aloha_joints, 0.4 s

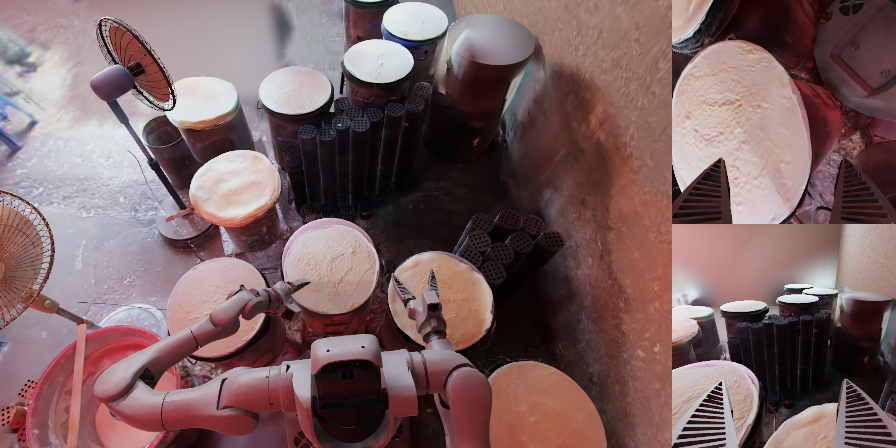R joints -128 3 8 -164 6 -16 6, 345 -254 201, 94 2 -34, 2 -100 -1, 119. L joints 74 87 1 -147 18 15 -49, 357 137 67, 33 -36 -87, -65 59 -49, 119. Camera -113 19 1344, 51 -3 -86, -10 -100 -2
[1.289, 1.520, 0.026, -2.573, 0.319, 0.265, -0.854, 0.99, -2.227, 0.048, 0.147, -2.866, 0.107, -0.281, 0.112, 0.99]

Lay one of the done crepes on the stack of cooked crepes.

[1.253, 1.540, 0.050, -2.574, 0.330, 0.268, -0.869, 0.99, -2.227, 0.048, 0.147, -2.866, 0.107, -0.281, 0.112, 0.99]
